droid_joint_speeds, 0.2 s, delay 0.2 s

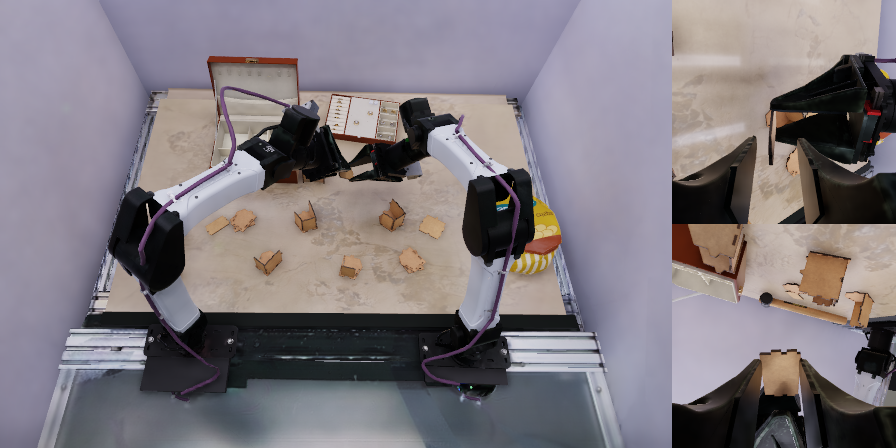R joints 17 112 90 -49 -37 94, 374 -49 148, 5 66 -75, -93 -23 -27, 30. L joints -37 97 78 -20 3 -50, 363 -10 184, 58 -50 -64, -1 -79 61, 33. Camera -193 -7 960, 47 0 -88, 3 -100 2

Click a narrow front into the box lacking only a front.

[0.00, 0.00, 0.00, 0.00, 0.00, 0.00, 1.00, -0.01, 0.01, 0.00, 0.02, -0.01, 0.00, 1.00]
